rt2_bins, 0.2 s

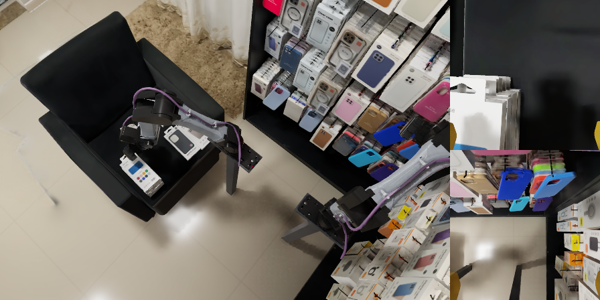R 279 -258 612, 47 -1 -88, 1 -100 2, 93. L -218 566 148, -14 44 -89, 99 1 -15, 92. Camera -346 -40 1473, 26 22 -94, 65 -76 0

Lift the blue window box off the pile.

0 128 128 128 128 128 128 0 103 103 129 128 127 127 0
